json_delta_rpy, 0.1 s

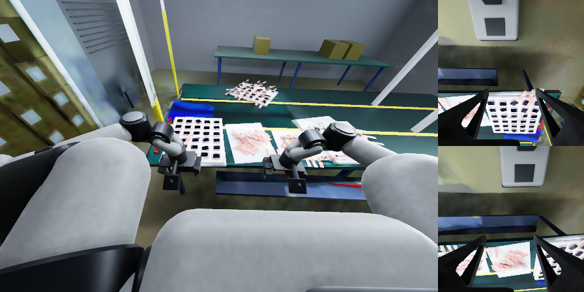R 348 -177 192, -2 5 -100, 2 100 5, 89. L 345 174 200, -1 -2 -100, -1 100 -2, 89. Base. Camera 60 56 641, 70 -2 -71, 1 -100 4

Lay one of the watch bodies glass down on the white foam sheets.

{"base": {"forward": 4.8, "left": -0.8, "turn_left": 0.0}}
